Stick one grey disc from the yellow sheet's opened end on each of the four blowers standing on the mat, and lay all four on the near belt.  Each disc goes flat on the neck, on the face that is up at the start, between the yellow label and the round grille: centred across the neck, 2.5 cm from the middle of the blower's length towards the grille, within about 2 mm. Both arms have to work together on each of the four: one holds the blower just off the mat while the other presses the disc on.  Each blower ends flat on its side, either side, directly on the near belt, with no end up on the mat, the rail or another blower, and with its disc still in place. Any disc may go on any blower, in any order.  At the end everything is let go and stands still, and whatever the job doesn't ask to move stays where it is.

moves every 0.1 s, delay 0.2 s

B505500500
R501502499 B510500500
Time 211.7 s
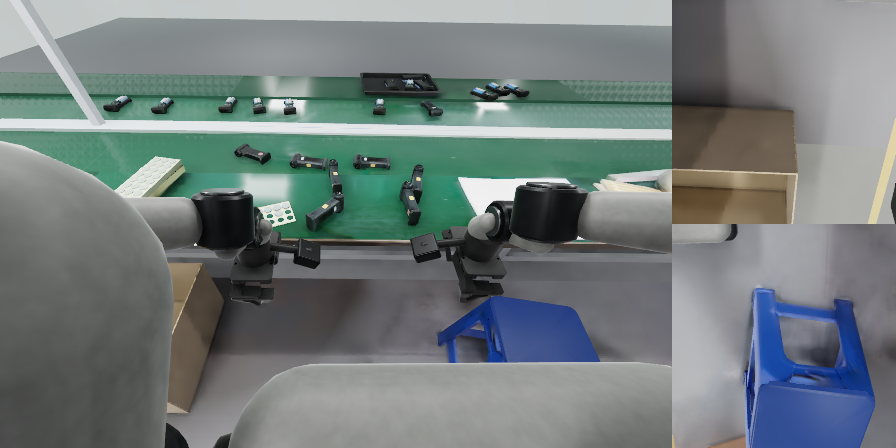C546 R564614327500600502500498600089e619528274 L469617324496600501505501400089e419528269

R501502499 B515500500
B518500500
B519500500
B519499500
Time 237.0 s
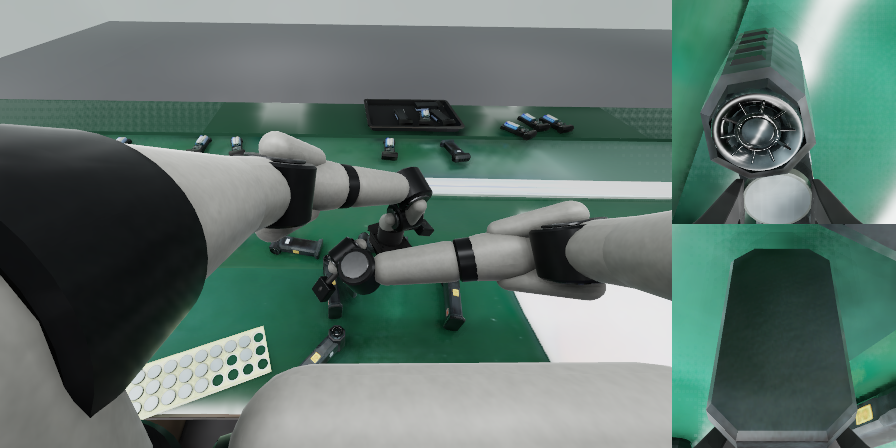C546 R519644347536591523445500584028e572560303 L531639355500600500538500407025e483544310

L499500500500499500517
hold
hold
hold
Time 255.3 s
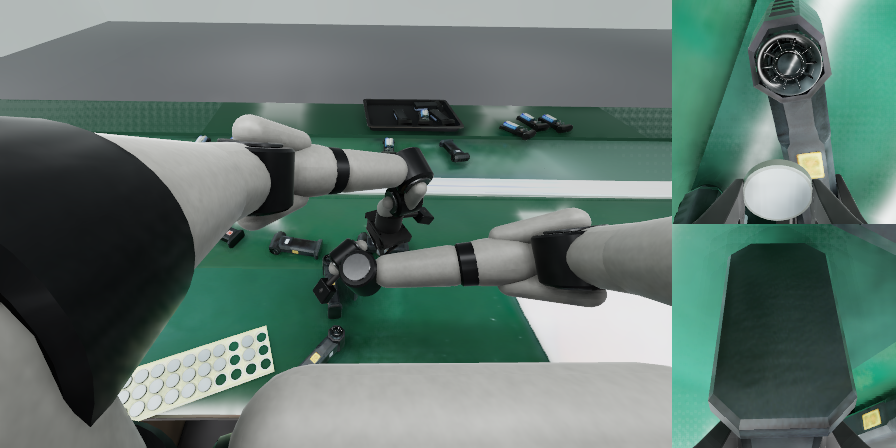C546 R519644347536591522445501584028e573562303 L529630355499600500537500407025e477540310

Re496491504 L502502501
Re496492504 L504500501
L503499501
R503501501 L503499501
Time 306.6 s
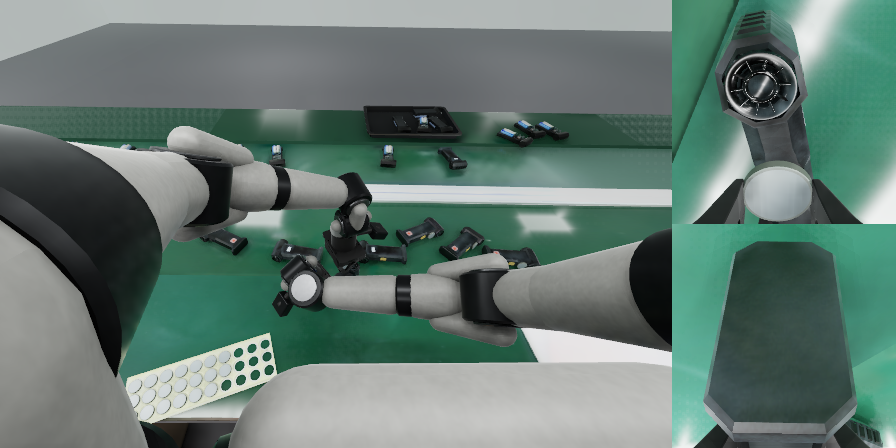C546 R498656343534591525440500580028e556581295 L508644350500600500543500410025e463544306

R500498501
hold
hold
hold
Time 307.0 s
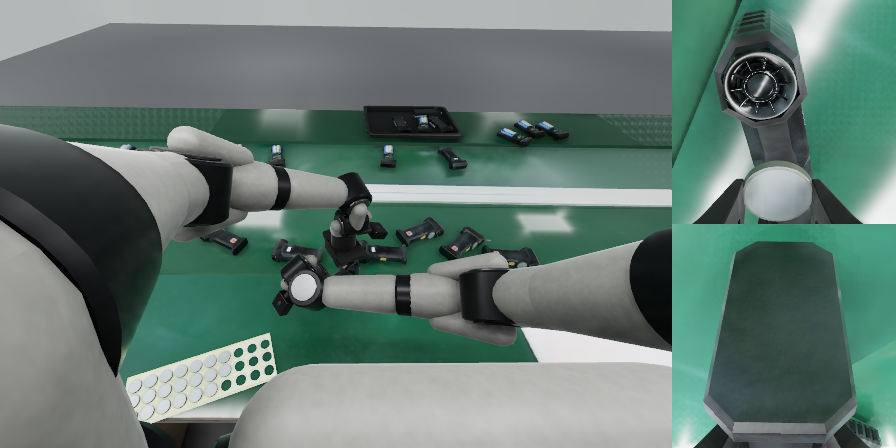C546 R497656343534590526440500580028e556580295 L507644350500600500543500410025e463544306

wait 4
L501502500
L501506500
L501507499
L502505500
L501502500
hold
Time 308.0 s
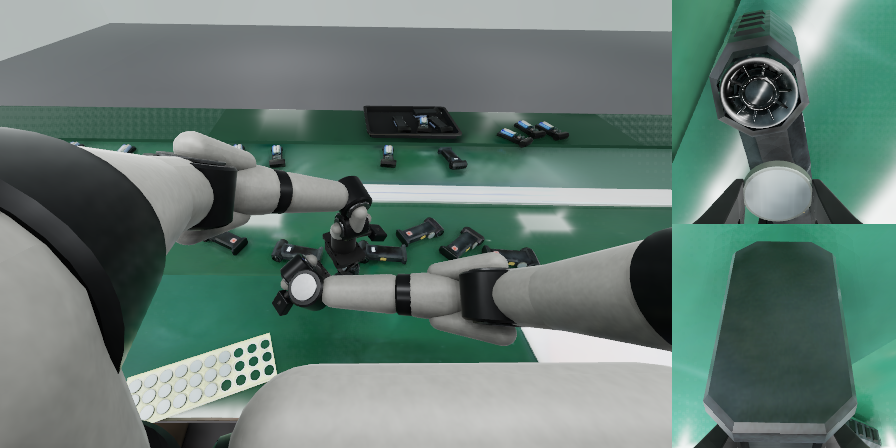C546 R497656343534591526440500580028e556580295 L507646350500600500544500410025e464545306

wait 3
L501499500
L502499501
L502502500
L501504500
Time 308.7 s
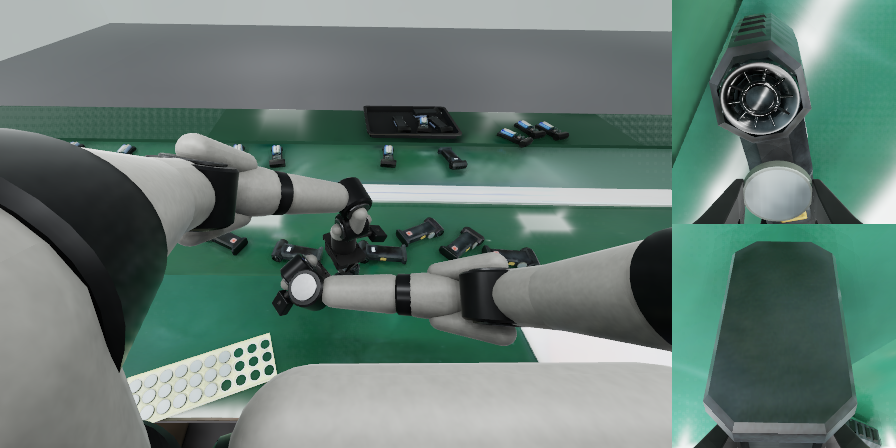C546 R498656343534591526440500580028e556580295 L508647351500600500543500410025e464546306

L499505499
L499505499
L500504499
L500503499
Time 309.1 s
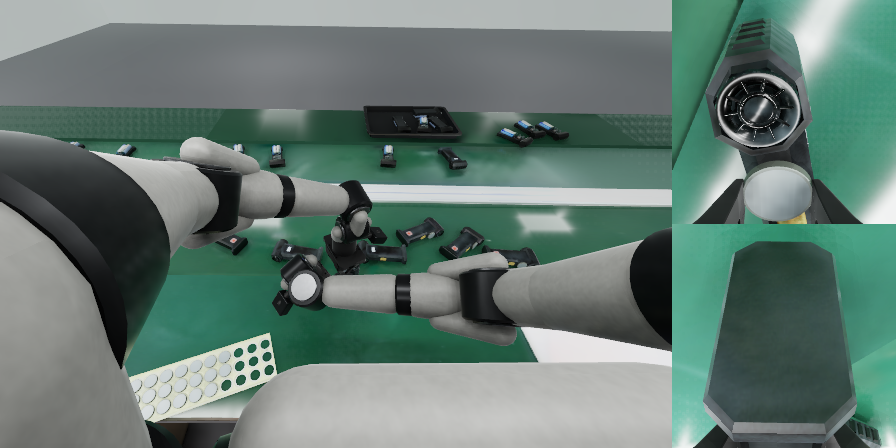C546 R497656343534591526440500580028e556580295 L508649351500600501543501410025e465547306

hold
hold
hold
hold
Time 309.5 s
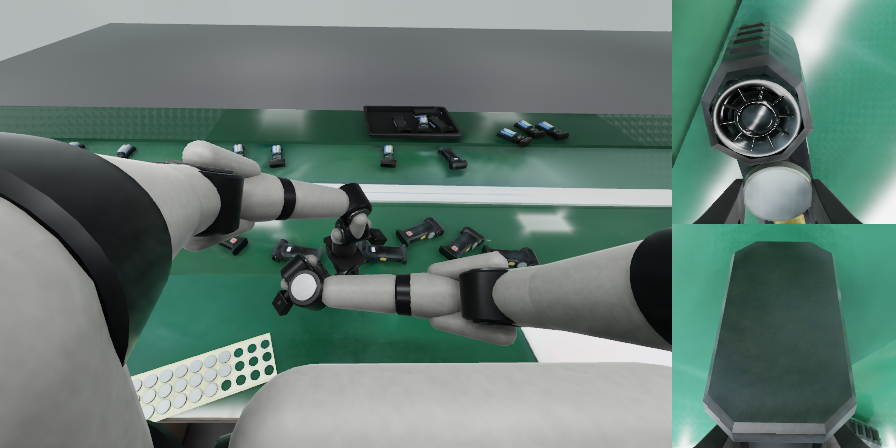C546 R497656343534591526440500580028e556580295 L508650351500600501543501410025e465548306

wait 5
L500500500
L500502500
L500502500
L500501500
hold
hold
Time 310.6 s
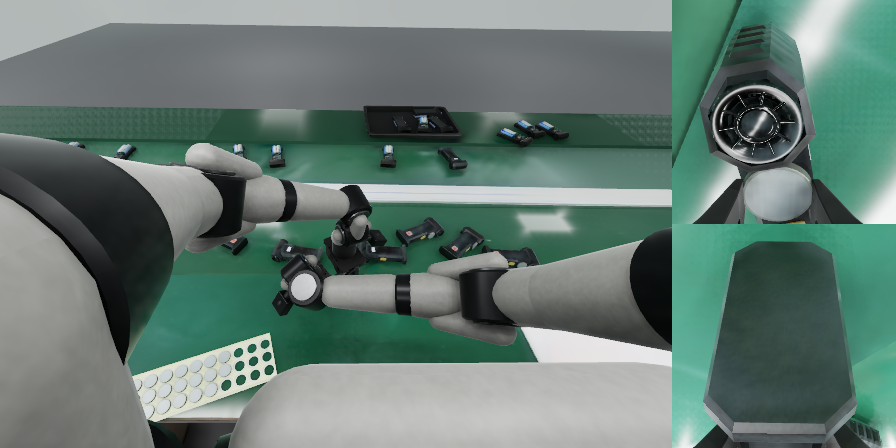C546 R498656343534591525441500580028e556580295 L508651351500600501543501410025e466548306

hold
hold
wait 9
L499499500500499500525
L499499500500499500525
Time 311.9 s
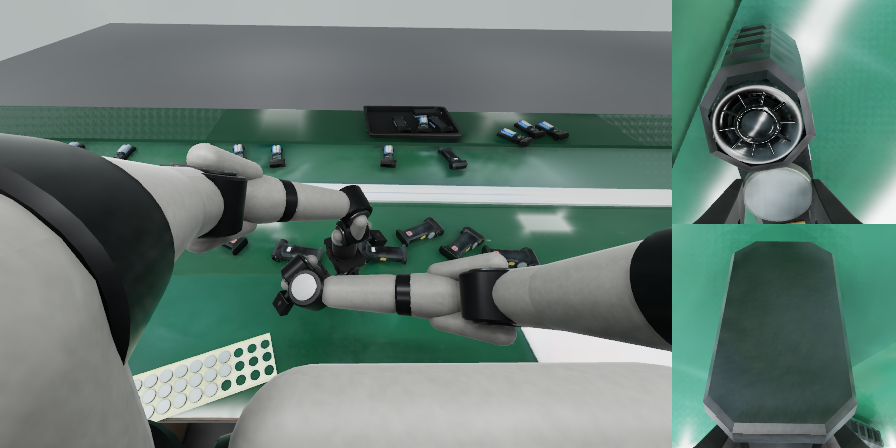C546 R498656343534591525441500580028e556580295 L508651351500600501543500410025e466548306

L501498500500500500517
L502495502
L501496502
L500497501
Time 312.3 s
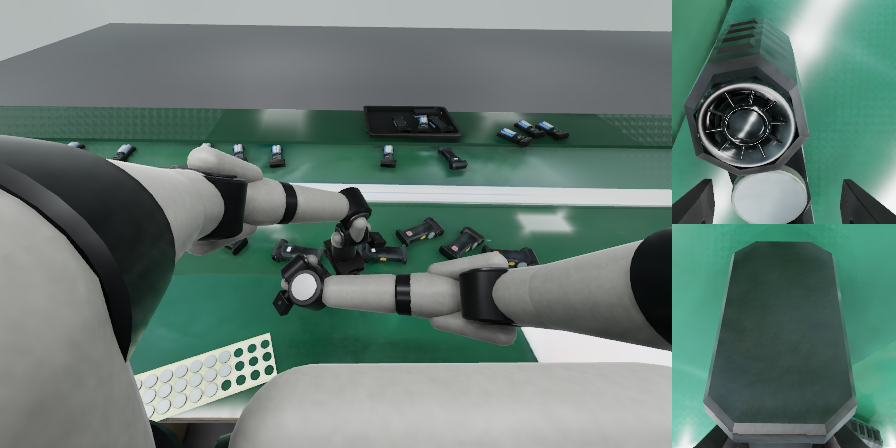C546 R498656343534590525441500580028e556580295 L508652350500600500544500410049e466549306

L501497500
L500497501
L500497501
L500493501
L501490500
L501482499
L499477499
L496483501
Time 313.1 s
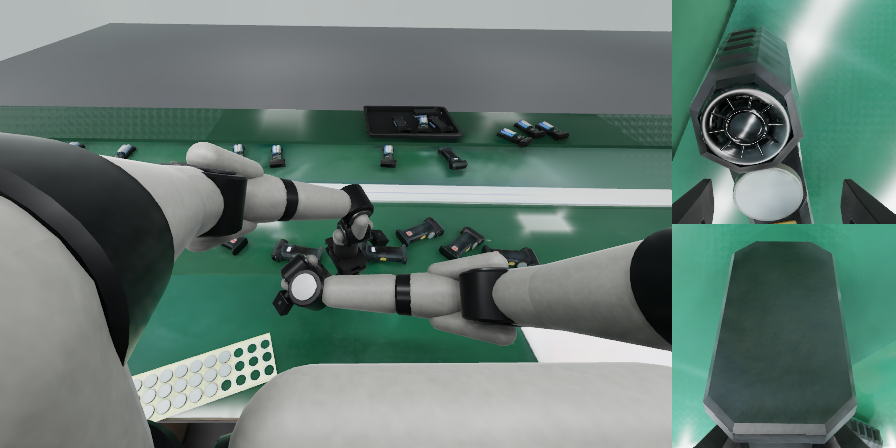C546 R498656343534590525441500580028e556580295 L509650350500600500542500409049e466547306

L496492503
L497498500
L498500499
L498500499
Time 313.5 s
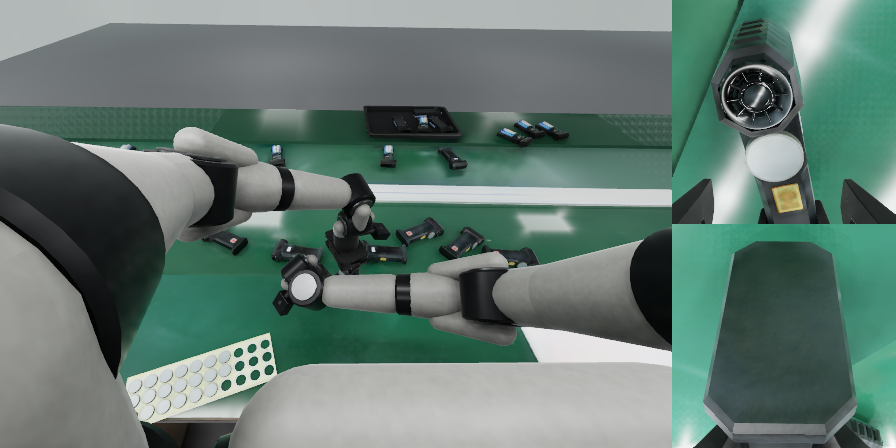C546 R498656343534590525441500580028e556580295 L509644351500600501542501409049e464544306

L499500499
L499499498
hold
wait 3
L498498505500500500495
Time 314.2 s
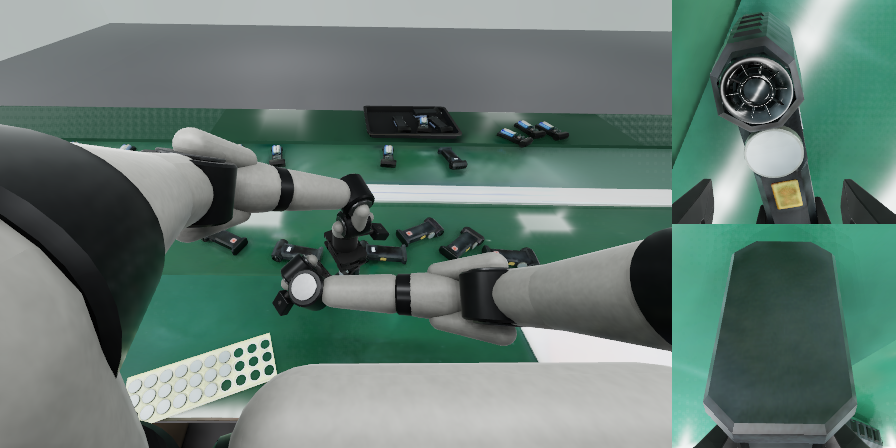C546 R498656343534590525441500580028e556580295 L508645350500600500543501410049e464544306

L496497509500500500495
L489494522500500500492
Re497488507 L485491532501500500492
Re496486508 L479486542502501500493
R500497503 L479486543
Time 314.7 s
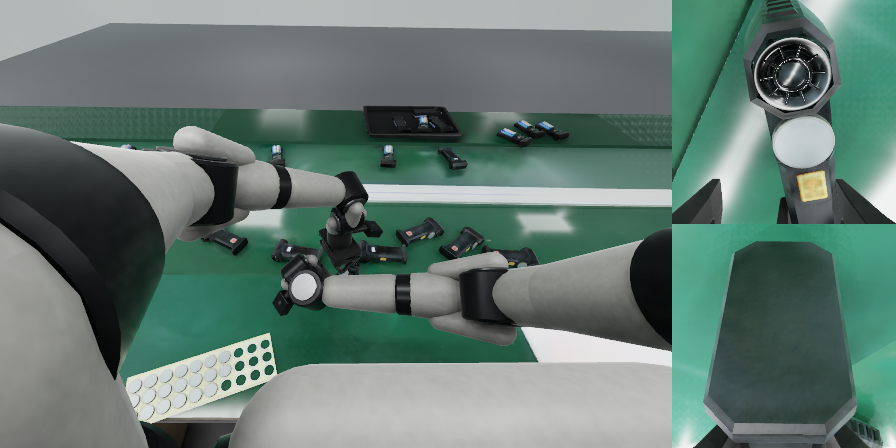C546 R498656343534591525441500581028e556580295 L504645354499600498544499410040e465543306

R501491504 L471486539502501500500
R501487502 L465486534
R503485512502498502490e506478512 L457486525
R506487521504496505490e510477512 L447486519
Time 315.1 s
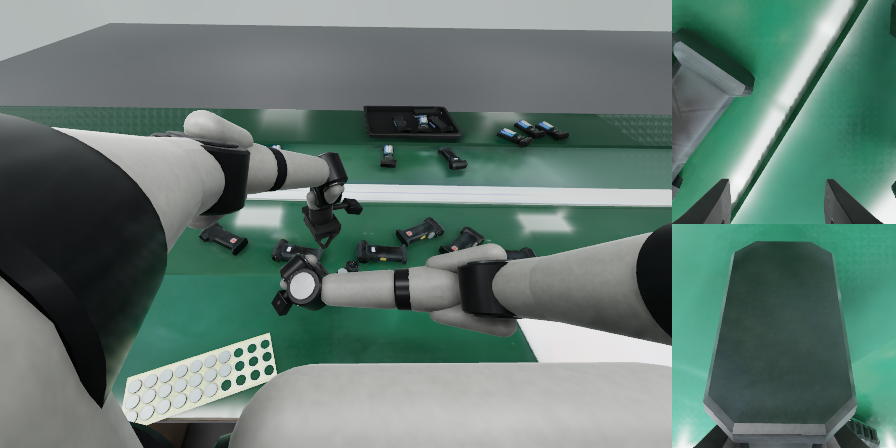C546 R497654343533591526440499580028e556576297 L492640371500600500544500410036e467540307

R512492539508493508490 L445487512
R515499548510491510490 L444489508
R517501555511491511490 L456491505
R516503554510490512490 L465492504
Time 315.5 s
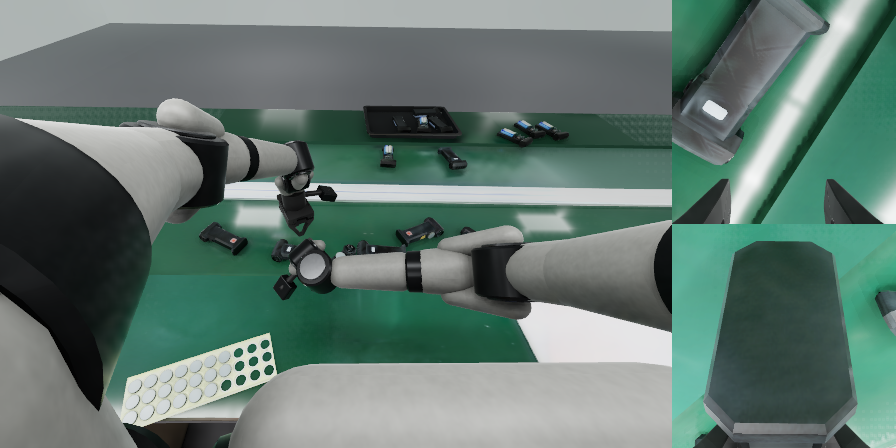C546 R497649355521591537434485574028e560572300 L475637376501600501544500410036e463537306

R515503556510490513490 L478493503
R514504556511490514490 L486495502
R513503554511490514490 L493496502
R510501552510490513490 L496497501
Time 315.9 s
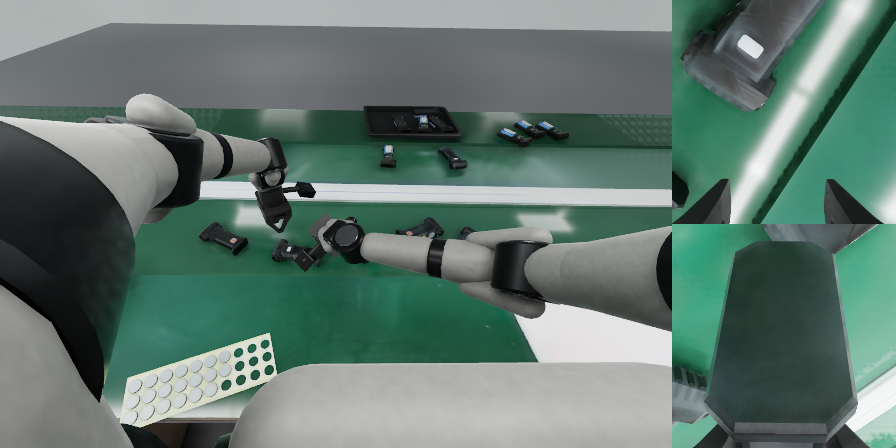C546 R502649382495583555429458556028e564572300 L463635377501600501544501410036e458536304

R502504543509491512490 L498497501
R494497538509493510490 L499497501
R486502516504495507490 L499497501
R473504502501495507490e476516495 L499497501
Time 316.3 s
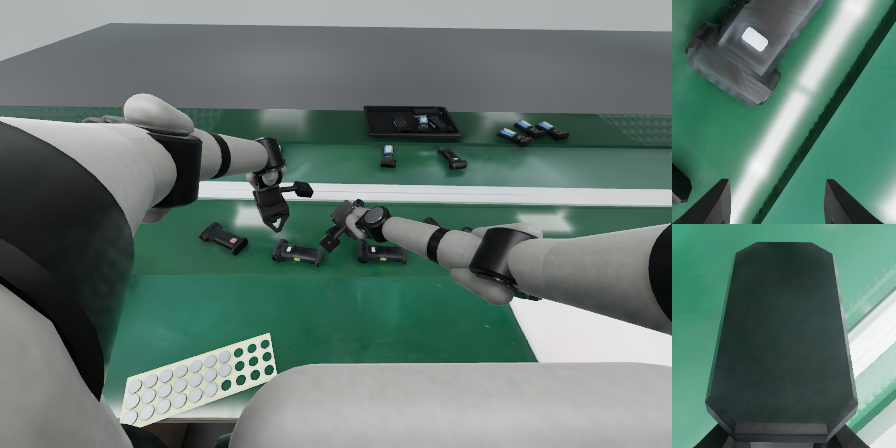C546 R510652401480574564429444543028e559572302 L462635377500600501544501410036e458536304

R478509497500497505490 L499497501
R490519499500500504490 L499497501
R490519499500499504490 L499498500
R483514502502499505490
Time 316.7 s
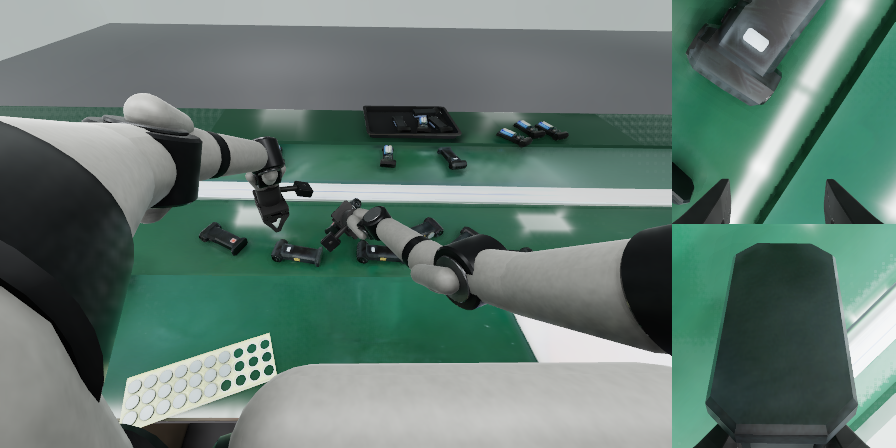C546 R510659403476574563429442541028e548578302 L462634378500600501543501410036e458536304

R479505504503498505490 L500505498
R485500506503499504490 L500504497
R489497505502499503490 L500500498
R490496504502499503490 L500498500
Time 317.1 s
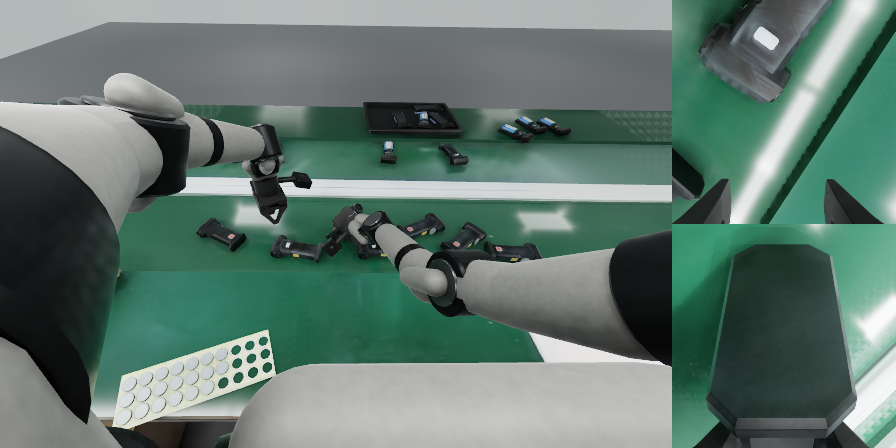C546 R506661403474573563430441540028e543581301 L459630379500600502543502410036e455533304

R490494504502499503490 L500495501
R491494503 L501497500
R492494503 L500499500
R492494503
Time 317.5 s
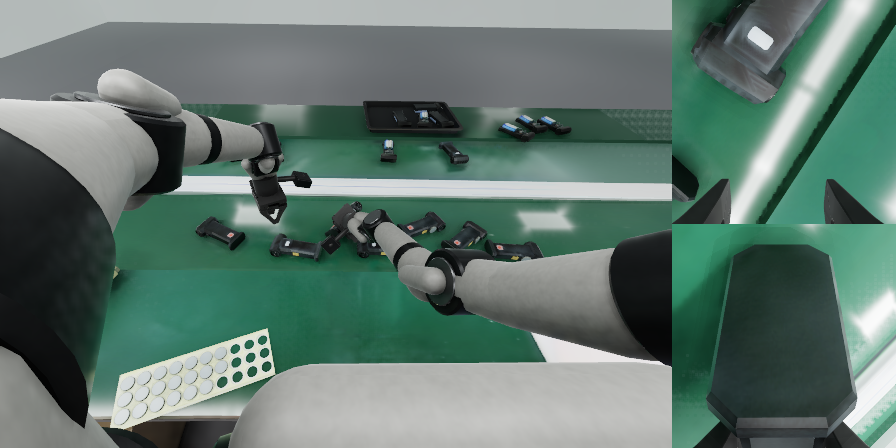C545 R506660403474572564431440540028e544581300 L460629377500600501544501410036e455532302

R494495502
R496495503
R499496503
R501498503
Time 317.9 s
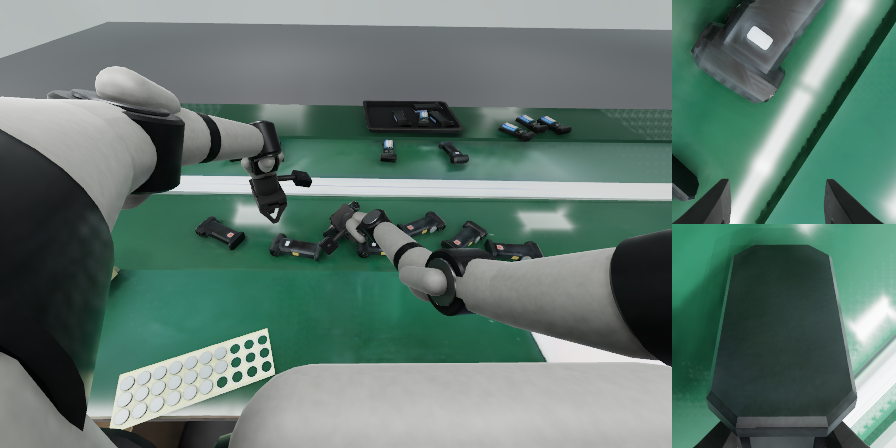C545 R504659402471572563431439538028e544581300 L460628377500600501544501410036e455532302

hold
R501502500
R500502500
R500502499
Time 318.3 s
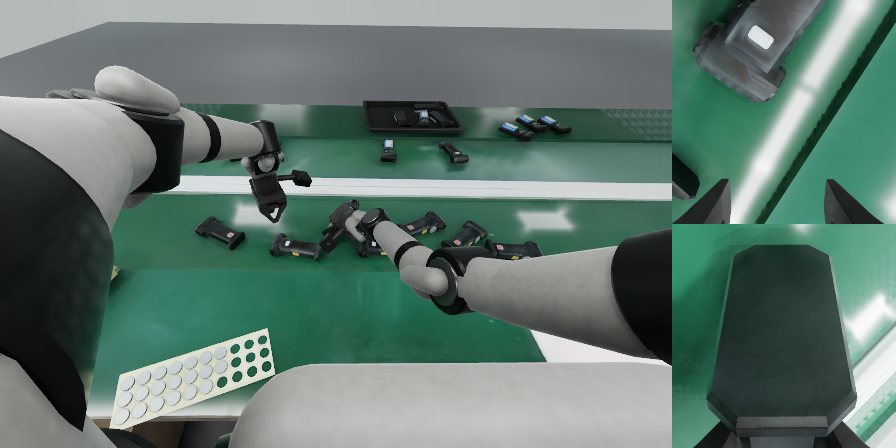C545 R504658403472571564431438538028e545580300 L460628377500600501544501410036e455532302

R499502499
R499502500 L500502500
R501501501
R498501499
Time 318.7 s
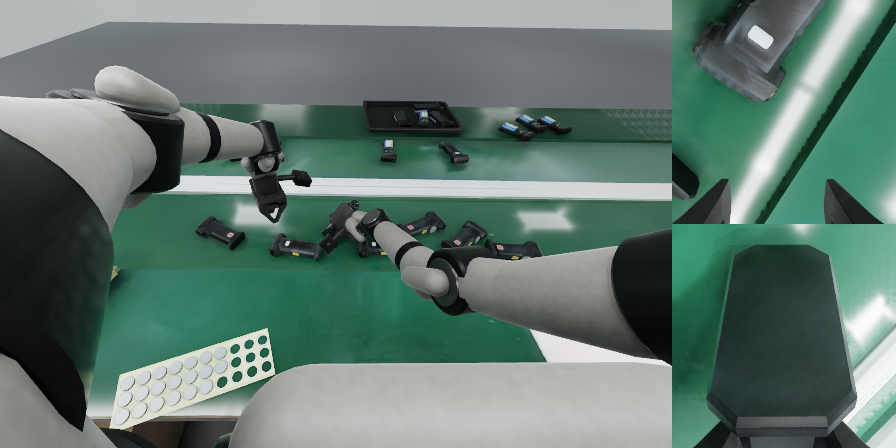C545 R504658403472571564431438538028e545580300 L460628377500600501544501410036e455532302

R496502498
R503502501
R504502502 L500502500
L501502500
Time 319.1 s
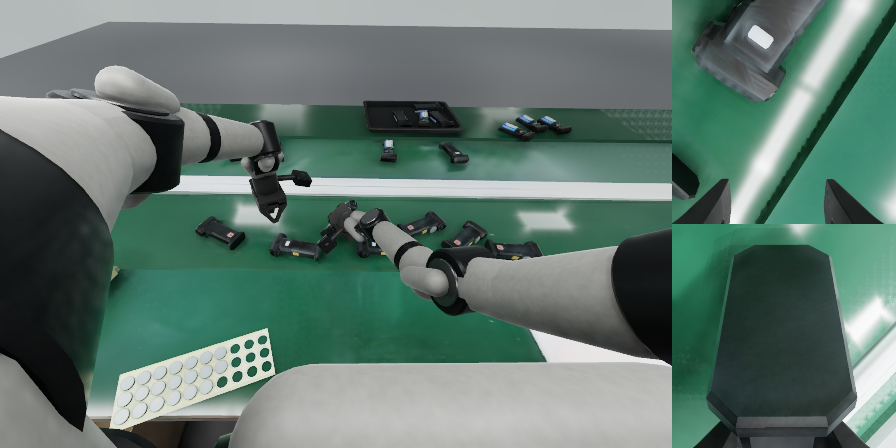C545 R504658403471571564431438538028e545580300 L460628377500600501544501410036e455532302

R497501499
R496501498
R498502499
R504502502
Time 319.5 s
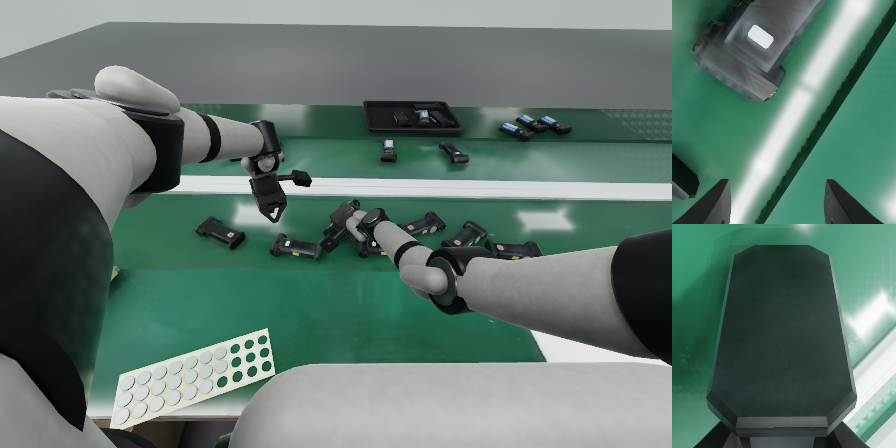C545 R504658403471571564431438538028e545580300 L460628377500600501544501410036e455532302

R504502501
R495501498
R495500499
R503502501
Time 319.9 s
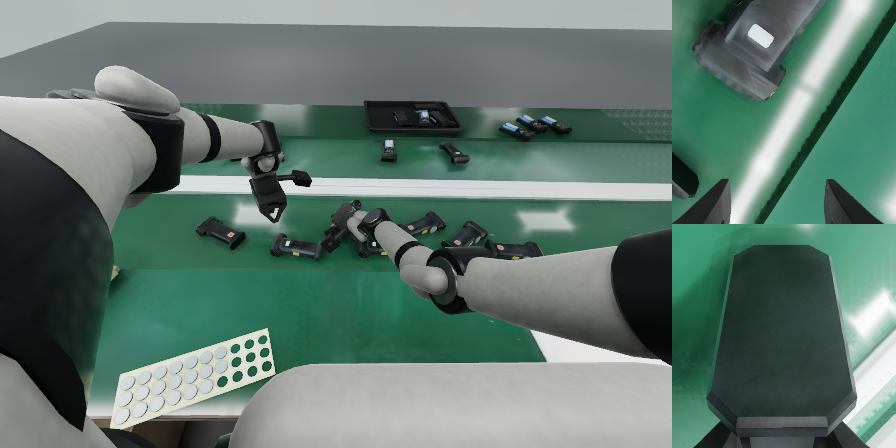C545 R503658403471571564431438538028e545580300 L460628377500600501544501410036e455532302

R503502501
hold
R497500500
R497501499
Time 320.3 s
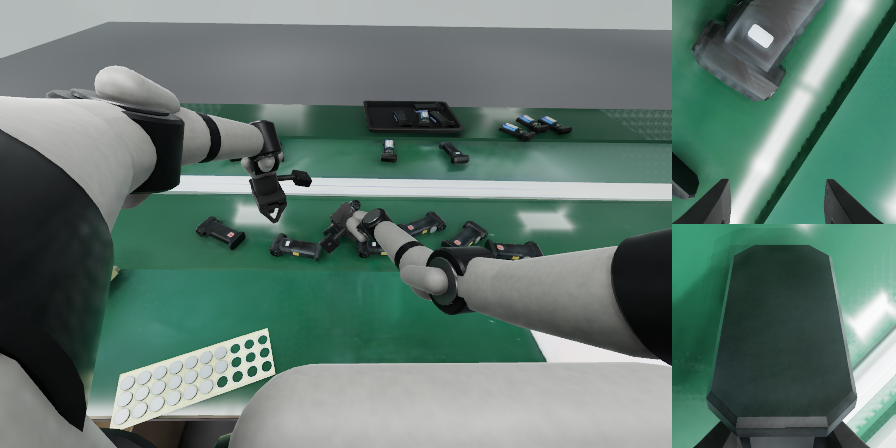C545 R505659403472571564431439538028e545580300 L460628377500600501544501410036e455532302

hold
hold
R504502501
R503502501
